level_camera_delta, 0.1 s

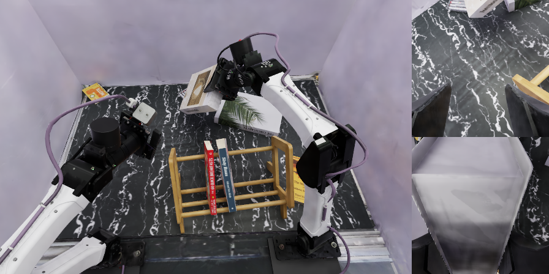R 14 576 569, -49 66 57, 79 61 -3, 41. L -175 578 403, 41 37 83, 84 21 -50, 62. Camera 830, -1 83 56, 100 2 0

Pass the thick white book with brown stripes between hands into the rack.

R467495479480507515489 L498490508529522508508
